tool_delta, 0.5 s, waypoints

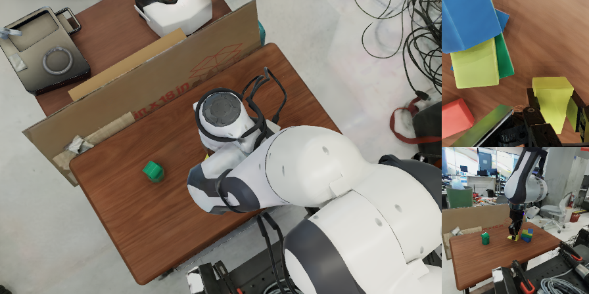R 2 1250 324, 1 100 -2, -40 -1 -91, 29. Camera 1289, 0 96 28, 100 0 0

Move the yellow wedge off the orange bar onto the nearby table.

R495498521501498497471
